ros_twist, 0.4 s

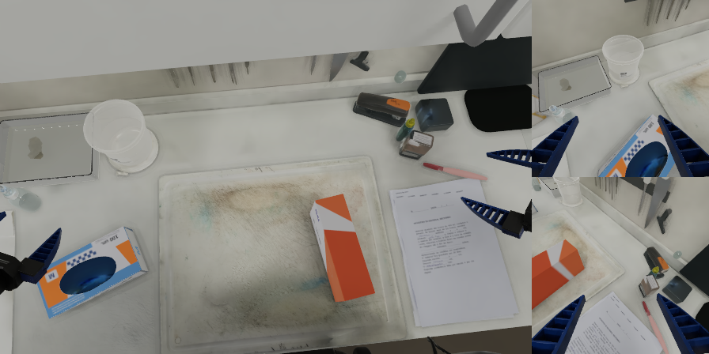R 339 -363 236, 56 58 -59, 76 -64 9, 91. L 339 421 215, 74 -31 -59, -37 -93 1, 102. Camera 168 30 869, 32 -3 -95, -10 -99 0

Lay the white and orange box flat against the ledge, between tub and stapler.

right_twist: {linear: {x: -0.013, y: 0.072, z: -0.013}, angular: {x: -0.12, y: -0.04, z: 0.70}}
right_gripper: {position: 0.090}
left_twist: {linear: {x: 0.000, y: 0.000, z: 0.000}, angular: {x: 0.00, y: 0.00, z: 0.00}}
left_gripper: {position: 0.102}
